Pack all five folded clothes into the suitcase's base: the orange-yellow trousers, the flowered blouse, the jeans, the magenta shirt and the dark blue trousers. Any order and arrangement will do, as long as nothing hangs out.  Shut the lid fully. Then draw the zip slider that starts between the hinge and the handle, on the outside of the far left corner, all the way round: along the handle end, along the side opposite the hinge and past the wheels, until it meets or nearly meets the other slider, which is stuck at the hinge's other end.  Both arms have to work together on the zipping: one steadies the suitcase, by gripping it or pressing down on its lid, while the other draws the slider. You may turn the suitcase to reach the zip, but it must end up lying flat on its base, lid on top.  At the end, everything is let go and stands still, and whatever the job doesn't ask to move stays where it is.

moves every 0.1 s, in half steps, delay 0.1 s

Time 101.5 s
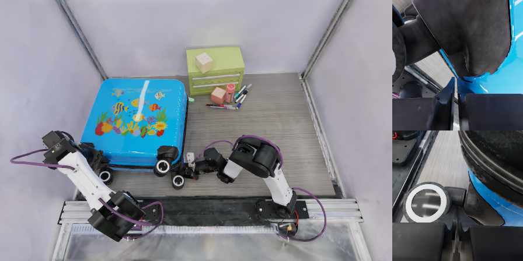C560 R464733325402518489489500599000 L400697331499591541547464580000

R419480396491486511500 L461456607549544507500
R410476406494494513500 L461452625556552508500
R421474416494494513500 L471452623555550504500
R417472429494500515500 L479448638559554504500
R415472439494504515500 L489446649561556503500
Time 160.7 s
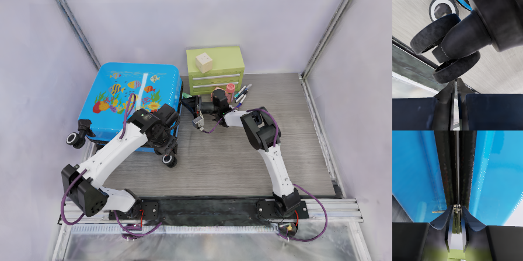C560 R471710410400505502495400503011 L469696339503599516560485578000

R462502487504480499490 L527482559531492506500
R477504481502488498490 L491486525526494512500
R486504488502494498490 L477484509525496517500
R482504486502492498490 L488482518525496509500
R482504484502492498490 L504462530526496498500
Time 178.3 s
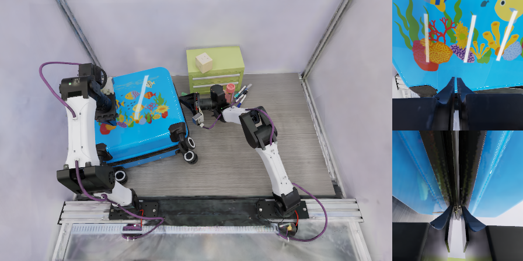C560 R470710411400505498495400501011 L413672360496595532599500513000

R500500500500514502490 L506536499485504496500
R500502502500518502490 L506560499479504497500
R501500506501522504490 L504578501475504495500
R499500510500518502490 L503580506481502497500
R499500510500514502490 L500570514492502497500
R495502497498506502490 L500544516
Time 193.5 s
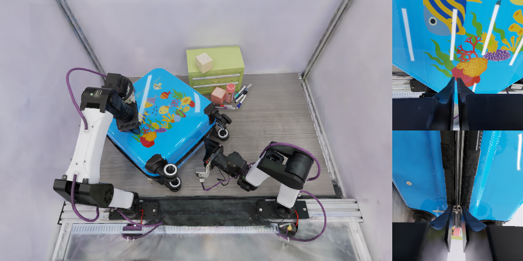C560 R497710356423510564492401506011 L436674353509595531599487509000

R532500512500518502490 L474496532506516511500
R532500512500518502490 L478498527503514510500
R532500512500518502490 L481496523503512510500
R532500512500518502490 L483496521503510508500
R532500512500518502490 L482498517503508508500
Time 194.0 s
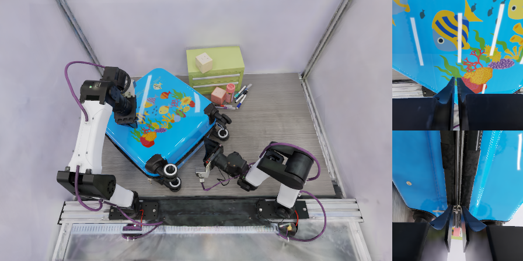C560 R497710356423510564492401506011 L433673358508594532600491502000

R532500512500518502490 L482498517503508508500
R532500512500518502490 L484498514503506508500
R532500512500518502490 L488498512503504508500
R532500512500518502490 L489498506503502506500
R532500512500518502490 L490500503
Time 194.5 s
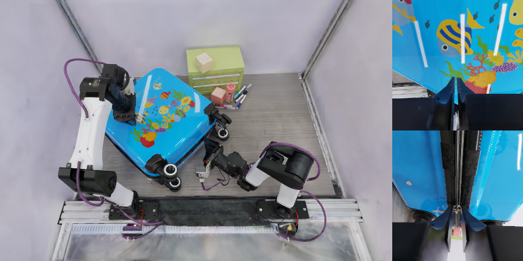C560 R497710356423510564492401506011 L432673360508594532600492498000

R532500512500518502490 L490500503
R532500512500518502490 L490500503
R532500512500518502490 L490500503
R532500512500518502490 L492498503
R532500512500518502490 L492500503
R532500512500518502490 L494498503
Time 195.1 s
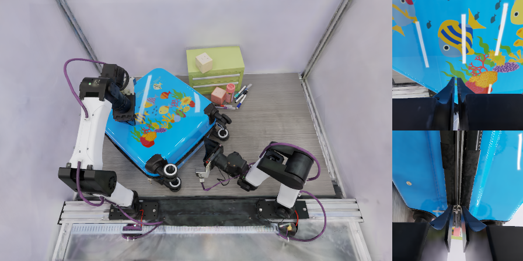C560 R497710356423510564492401506011 L431673360507594532600494498000

R532500512500518502490 L496500503
R532500512500518502490
R532500512500518502490
R532500512500518502490
R532500512500518502490
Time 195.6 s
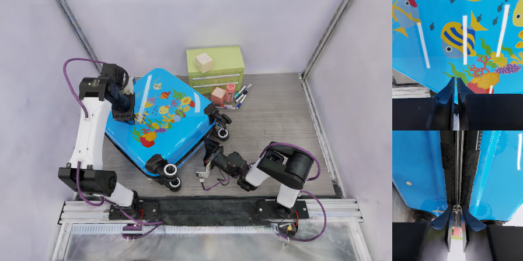C560 R497710356423510564492401506011 L430673361506594533600494498000

R532500512500518502490
R532500512500518502490
R521500509500512502490 L498512500492504503500
R511500507500506502490 L494522503487506506500
R505500503500502502490 L491538505479510509500
R498500502500498502490 L489548508473512512500
L490542503477510509500
L492538499483508506500
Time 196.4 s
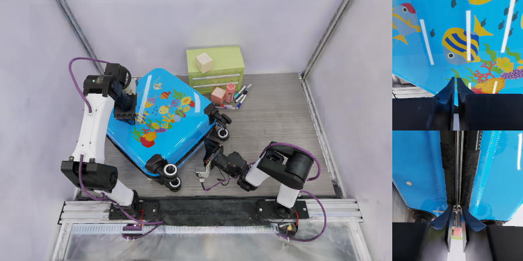C560 R497710356423510564492401506011 L429678363503596526600498494000

L495530493486504504500
L495532493488502504500
L495524497492502503500
L498524500
L498522500
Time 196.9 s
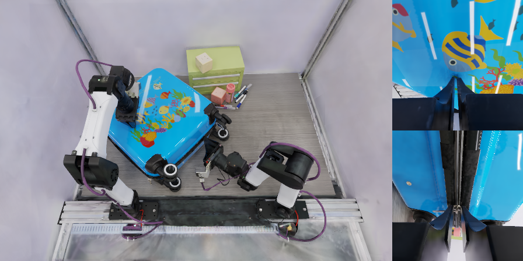C560 R497710356423510563492400506011 L429682362502598522600500492000

L500524500
L500530500
L500530500
L498530500492500501500
L498530500490500501500
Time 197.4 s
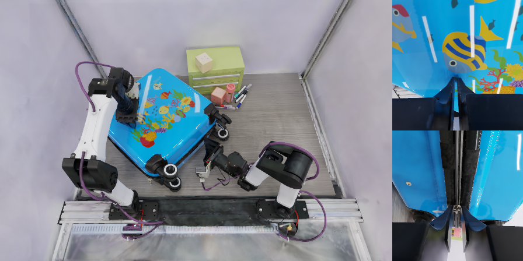C560 R497710356423509563493400506011 L429682362503597525600500492000

L500530500488500502500
L500530500488500502500
L500530500488500502500
L500530500488500502500
L498530500488500502500
L500530500488500502500
L500530500488500502500
L500530500488500502500
L500530500488500502500
L498530500488500502500
L498530500488500502500
R488498490500496500490 L500530500488500502500
R479498477500494500490 L500530500488500502500
R464498461500492502490 L500530500488500502500
R450498444500490502490 L500530500488500502500
R431496425500486502490 L500530500488500502500
R416496407500480502490 L500530500488500502500
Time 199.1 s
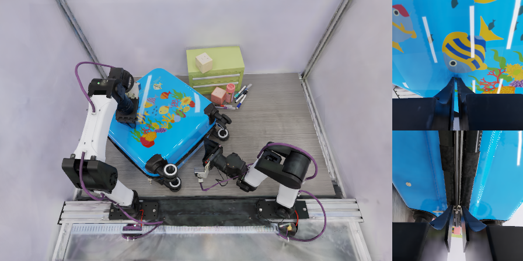C560 R496710355426509567493400506011 L429682362503597525600500492000

R416496407500476502490 L500530500488500502500
R407496396502472502490 L500530500488500502500
R399496387502470502490 L500530500488500502500
R397496385504468501490 L498530500488500502500
R390494378504466501490 L500530500488500502500
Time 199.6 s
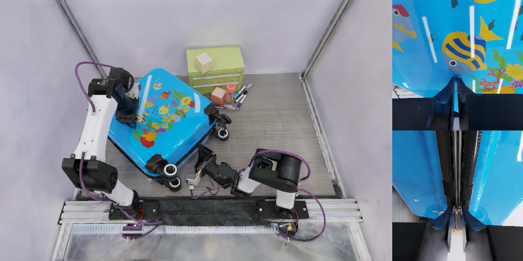C560 R487710346429507570495400505011 L429682362503597525600500492000

R387494375504464501490 L500530500488500502500
R401494389504462501490 L500530500488500502500
R404494392504460499490 L498530500488500502500
R397494385504458499490 L500530500488500502500
R383494373504458499490 L500530500488500502500
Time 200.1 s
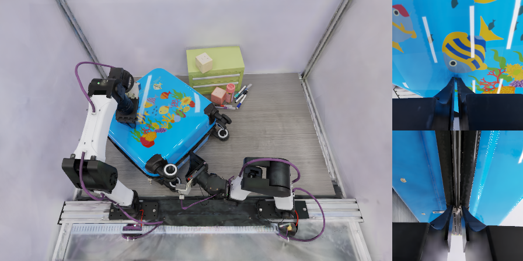C560 R480710338430505572497400504011 L429682362503597525600500492000

R392494382504458499490 L500530500488500502500
R397494385504456497490 L500530500488500502500
R394494382503456495490 L500530500488500502500
R383494373503458495490 L500530500488500502500
R392494382503456495490 L500530500488500502500
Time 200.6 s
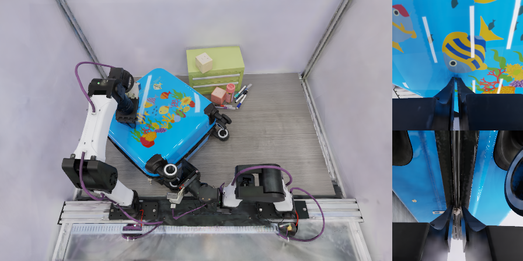C560 R472710330430504571498400503011 L429682362503597525600500492000

R404492392503456495490 L500530500488500502500
R409494396503456495490 L500530500488500502500
R404492390503458495490 L500530500488500502500
R400492391504460497490 L500530500488500502500
R402492395504460497490 L500530500488500502500
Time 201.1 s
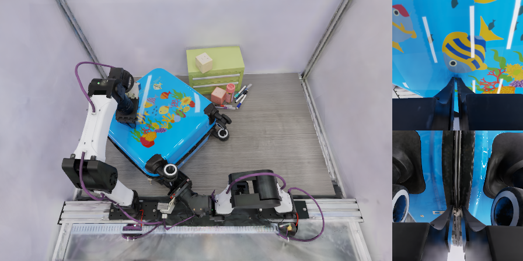C560 R463710321427503568498400503011 L429682362503597525600500492000

R408492406504462497490 L500530500488500502500
R411492414503464495490 L500530500488500502500
R413492425503466495490 L500530500488500502500
R414492435503468495490 L500530498488500500500
R414492446503470495490 L502530498488500500500
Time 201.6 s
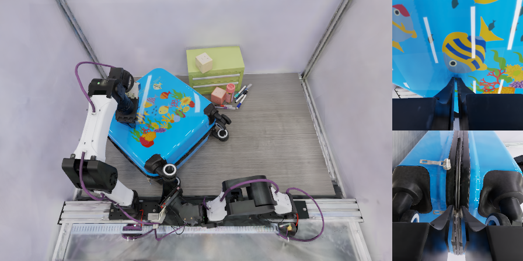C560 R453710314424503565499400503011 L428682363502597526600501492000

R417492453503472495490 L502530498488500500500
R430492459503472495490 L501530496488500500500
R439492466503474495490 L501530496488500500500
R447492471503476495490 L501530496488500500500
R448492475503478495490 L502530498486500500500
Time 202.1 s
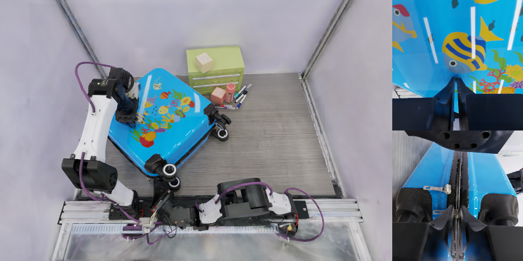C560 R445710311422503562499400504011 L428683363502596526600501492000

R452492476503478495490 L501530496486500500500
R463494481503482495490 L501530496486500500500
R474496486505484495490 L501530496486500500500
R482496490505488495490 L501530496486500500500
R484498490505490495490 L501530496486500500500
